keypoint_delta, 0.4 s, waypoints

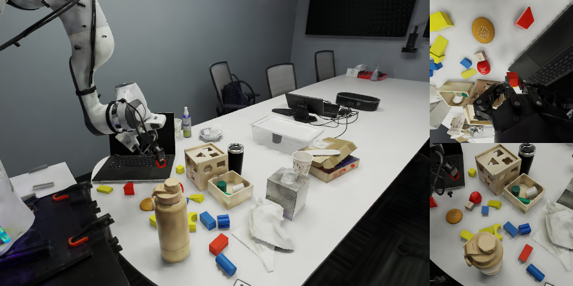R -236 510 865, 20 97 16, -64 1 76, 29. Camera 630, 0 44 90, 100 1 0

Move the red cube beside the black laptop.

R461540476483501520521500479
